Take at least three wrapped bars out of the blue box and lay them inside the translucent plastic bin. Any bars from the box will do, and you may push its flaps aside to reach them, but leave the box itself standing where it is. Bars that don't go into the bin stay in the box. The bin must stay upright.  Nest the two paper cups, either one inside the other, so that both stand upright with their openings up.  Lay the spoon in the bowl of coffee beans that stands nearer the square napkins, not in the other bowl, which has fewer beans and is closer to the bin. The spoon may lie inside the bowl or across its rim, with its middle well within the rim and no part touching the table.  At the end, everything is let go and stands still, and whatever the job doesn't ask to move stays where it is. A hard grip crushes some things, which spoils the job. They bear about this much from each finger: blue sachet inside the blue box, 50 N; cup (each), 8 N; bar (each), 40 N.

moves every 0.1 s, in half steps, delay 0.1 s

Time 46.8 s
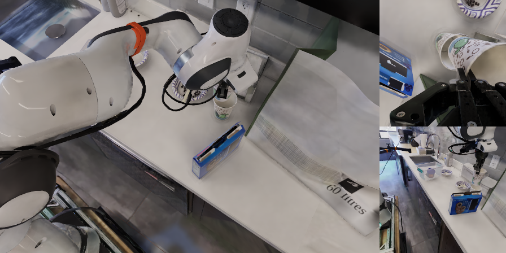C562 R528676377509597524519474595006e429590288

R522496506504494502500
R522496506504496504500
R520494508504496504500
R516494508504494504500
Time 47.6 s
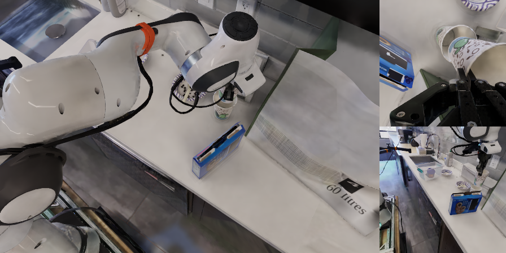C562 R532677376509596525519474595006e431591290

R502494508
R502496506
hold
hold
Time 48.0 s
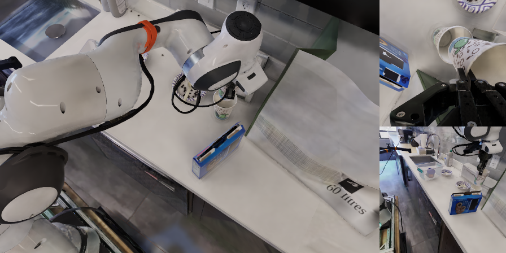C562 R533676377508596526517473595006e432592290

hold
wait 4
R496516502
R494534504498500500500
R494558504
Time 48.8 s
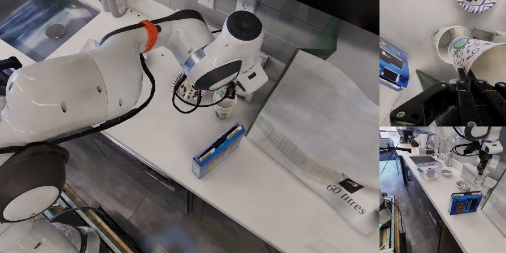C562 R533676378508596526517473595006e432592291

R496578504
R500590502
R502590500
R502568498
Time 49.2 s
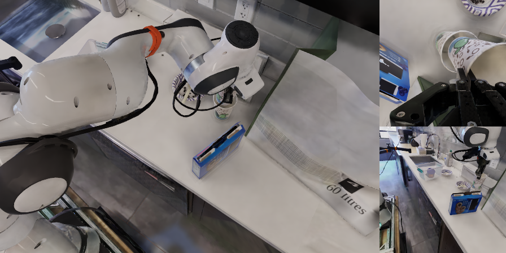C562 R532688379506597525517475595006e434594294

R500556496
R500544496
R498534496
R498532496
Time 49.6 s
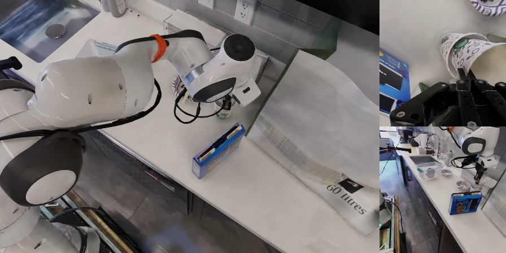C562 R532695379506597524517475595006e436595296

R498530496
R500528498
R500526498
R500520498
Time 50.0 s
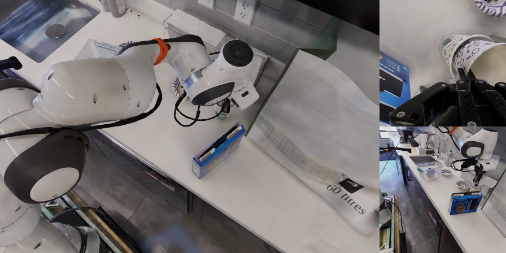C562 R532699379506597524517475595006e436596297

R500518496
R500518496
R498520496
R498516496502500496517
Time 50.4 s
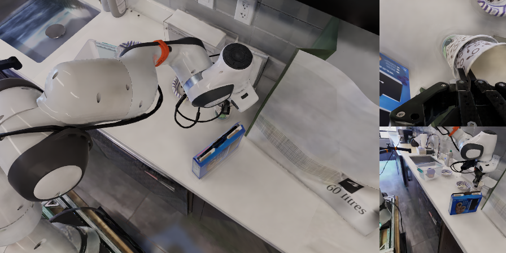C562 R532701379506597525517475595006e437597298

R498512496502500496517
R500508496502500496514
R500504496504500494505
R500504496504500494500
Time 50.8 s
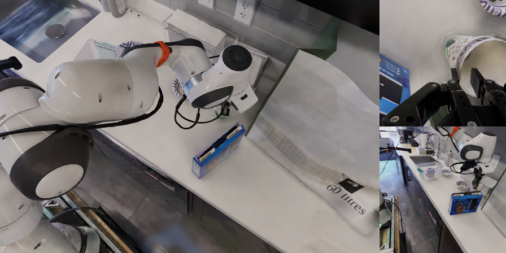C562 R532703379506597524517475595023e437597298

R496504496
R494500496
R494496496
R494492498
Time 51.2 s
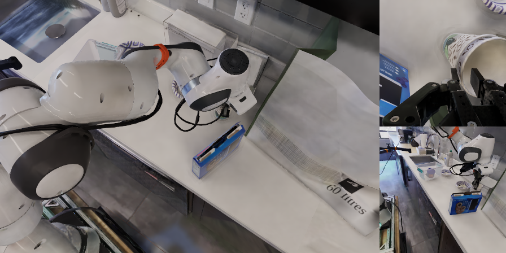C562 R533704378508596525517474595023e437597298

R494490498
R496492498
R498496498
hold
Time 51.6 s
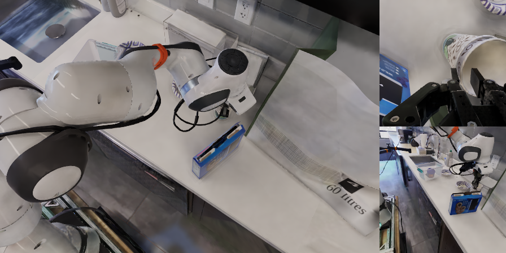C562 R532703378509596526516473595023e436596298

hold
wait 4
R500480496
R498458490
R488440484494486500540
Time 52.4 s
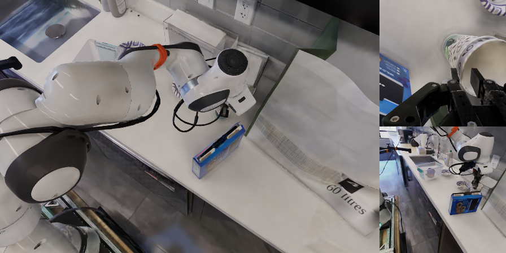C562 R532703378509596526516473595023e436596297

R478428478488472500540
R464434470484460500540
R454446465482454498540
R457462451480450498540
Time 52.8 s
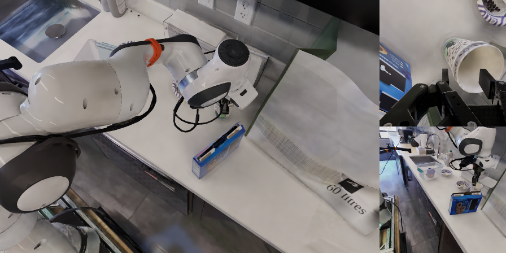C562 R528694376506597524504475597050e434593293

R459474438478448498533
R465482426478448498523
R469484418478448496513
R473484414480448496500
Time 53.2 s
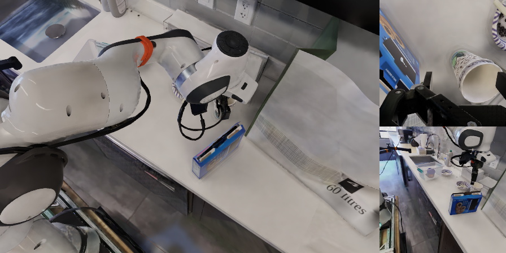C562 R522690368501599516475485596088e430590288

R473482412480448496500
R473484414480450498500
R473486420480454498500
R479490434484464498500
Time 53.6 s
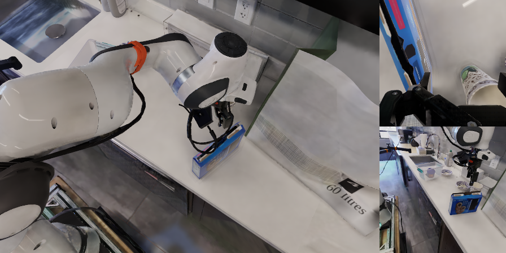C562 R519689359499600509453492588088e428589284

R481498444488474496500
R485504452490480498500
R487506456490486498500
R494506460492488498500
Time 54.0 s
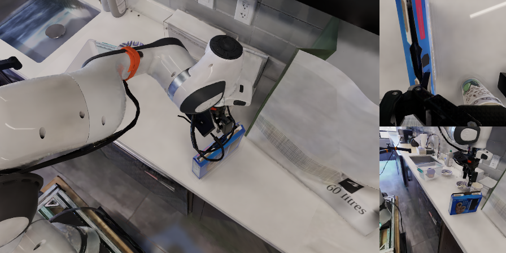C562 R516689353498600504441496581088e426587280

R496504464492492496500
R498502466492492496500
R498502466494492496500
R500502468494494496500
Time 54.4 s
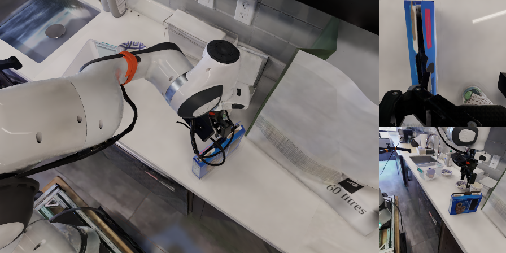C562 R515690350498600502437497578088e425587279

R502500474496496496500
R506496478496498496500
R508494484
R510494486496500494500
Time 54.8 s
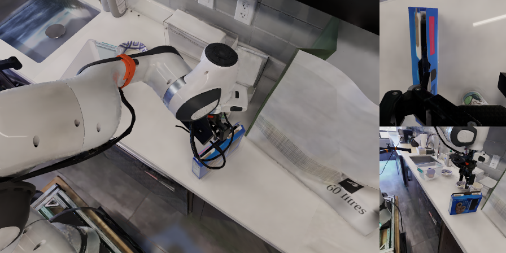C562 R513691348498600501435497576088e424587278

R510496486496500494500
R510496488
R508496490
R508496494
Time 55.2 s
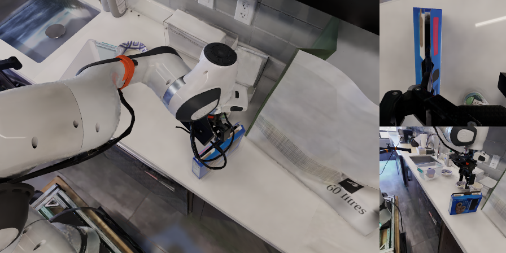C562 R514691346499600500434499575088e424586277

R504498498
hold
hold
R498502504
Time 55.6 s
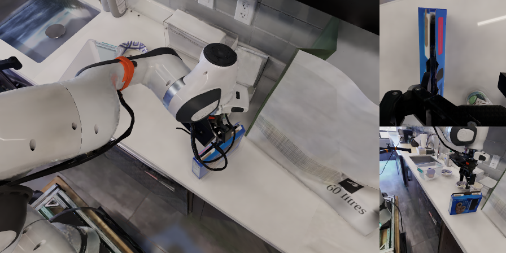C562 R515690346500600500435500576088e424586277

hold
hold
hold
hold
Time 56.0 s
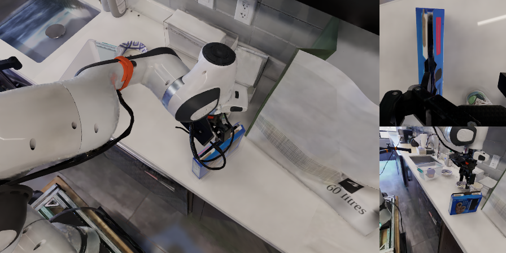C562 R515690346500600500435501576088e424586277

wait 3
R502518502
R504536502
R506546502
R506552502500502502500
R504546506
R502538510
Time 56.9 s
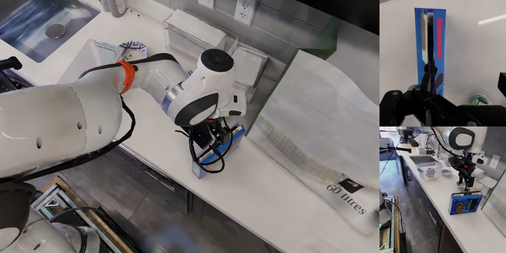C562 R515695345501600499435501576087e424587278

R496528518
R488518526
R482516532
R480518536
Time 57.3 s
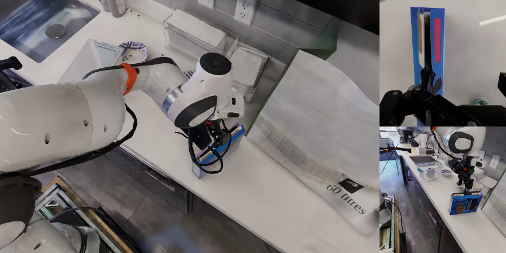C562 R514699347501600499435502576087e425587280

R478522536
R478524536
R494524518
R510524500
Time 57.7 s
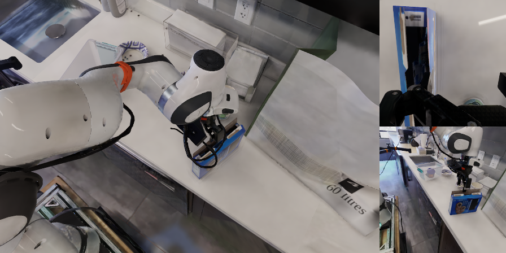C562 R511700350501600499435502576087e425587280

R522520484
R530518476
R528510478
R526504482
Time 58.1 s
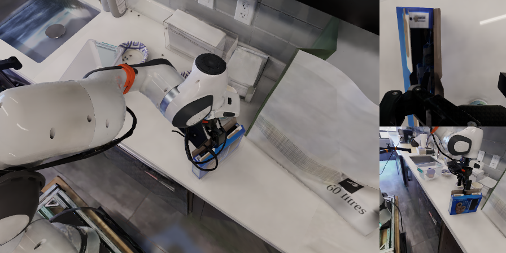C562 R513702348501600498437502577087e426587281

R522500486
R522498488504496504500
R524496484508496508500
R526494482514496512500
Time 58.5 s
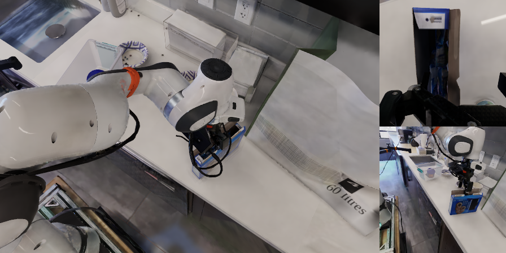C562 R516702344501600499437502577087e427587280

R530490478522498520500
R532488476528498526500
R522472480532496530500
R512456488532496530500
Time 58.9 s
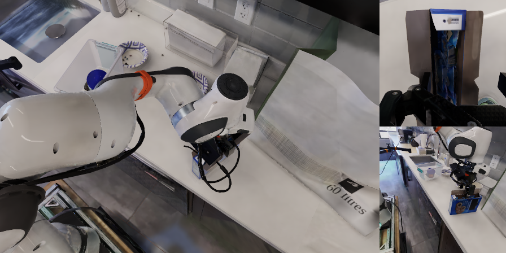C562 R518701340494599509438489578087e427587279

R500458490532494530460
R492464494532494528460
R488472492530494526460
R490480498522494520460
